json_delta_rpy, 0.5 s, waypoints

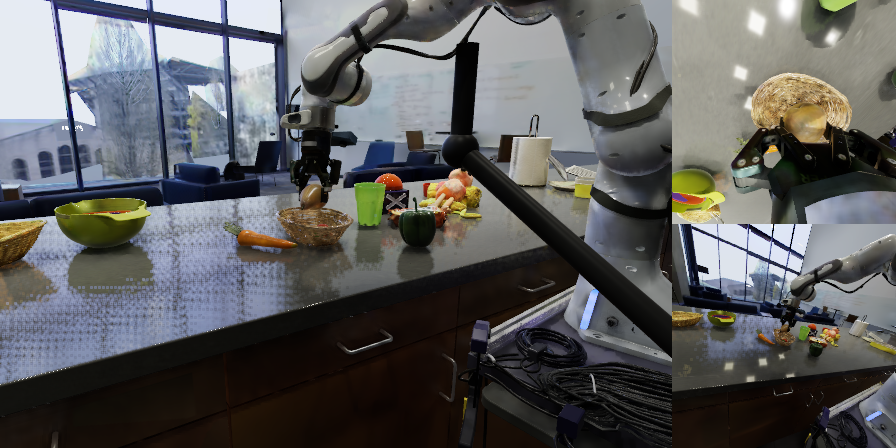R 585 235 94, -12 17 -98, -95 -31 6, 63. Camera -225 815 279, 76 -61 -24, -63 -78 0

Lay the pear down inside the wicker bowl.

{"arm": {"position": {"x": 4.7, "y": -3.8, "z": -54.0}, "rotation": {"roll": 0.0, "pitch": 0.0, "yaw": 4.7}, "grip": 0.27}}
